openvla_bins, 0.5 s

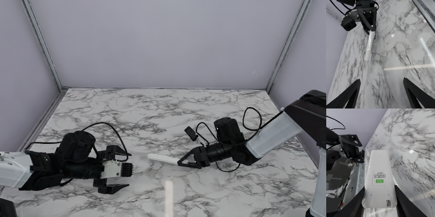R 66 184 677, -93 32 17, 23 18 95, 55. L -117 194 624, 75 23 62, -4 95 -31, 85. Camera 638, 1 -76 -65

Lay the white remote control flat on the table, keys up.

116 118 126 59 134 146 36 122 117 124 177 133 131 230
